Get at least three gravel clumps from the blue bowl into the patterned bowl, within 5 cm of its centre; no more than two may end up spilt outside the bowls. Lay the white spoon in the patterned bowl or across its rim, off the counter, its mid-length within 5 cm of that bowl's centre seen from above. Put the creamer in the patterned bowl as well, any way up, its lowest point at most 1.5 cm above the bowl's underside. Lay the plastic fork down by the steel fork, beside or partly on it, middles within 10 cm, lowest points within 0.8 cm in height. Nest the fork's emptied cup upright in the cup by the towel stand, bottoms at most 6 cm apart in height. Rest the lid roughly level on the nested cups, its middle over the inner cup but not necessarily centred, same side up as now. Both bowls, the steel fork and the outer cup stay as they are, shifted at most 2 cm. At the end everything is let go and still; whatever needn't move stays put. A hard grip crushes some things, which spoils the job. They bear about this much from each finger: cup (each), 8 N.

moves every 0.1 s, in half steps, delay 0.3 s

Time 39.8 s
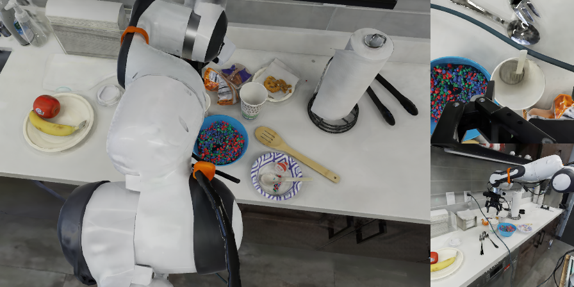C564 R488688385481598498479498598088e487600269

R504498501499504492500
R503498500499504492500
R502498501498502493500
hold
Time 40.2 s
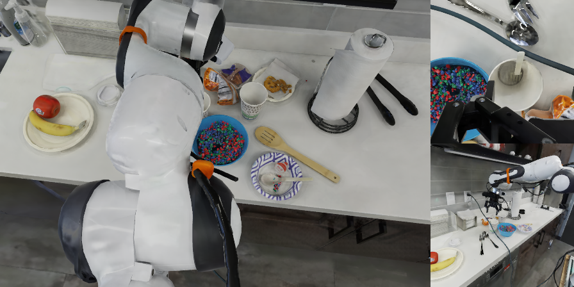C564 R488688385482598497479499598088e487601269

hold
hold
hold
hold
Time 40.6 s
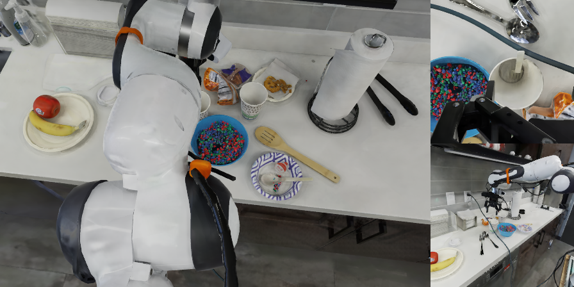C564 R488688385484599497480500598088e487601270

hold
hold
hold
hold
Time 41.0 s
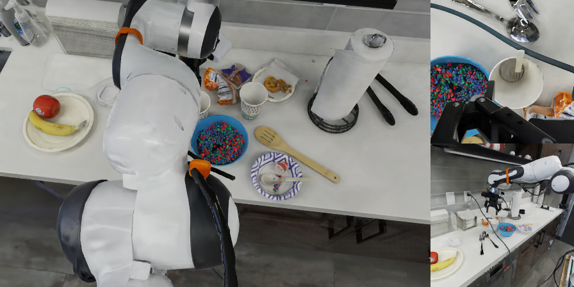C564 R488688386485599497480500598088e486602270

hold
R491506495499496507460
R483510489497492513460
R470518483495486522460
R458522479495482532460
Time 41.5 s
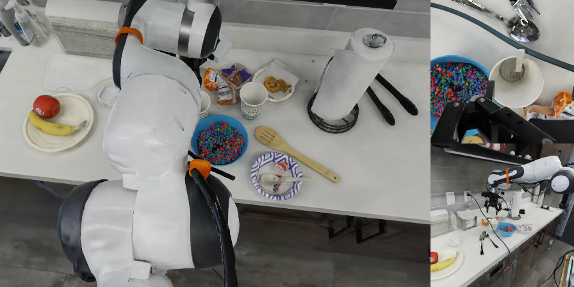C564 R488688385485599496481501598087e487602270

R458524481496482533460
R463524485497484529464
R474516491499488523473
R475516495502492517483
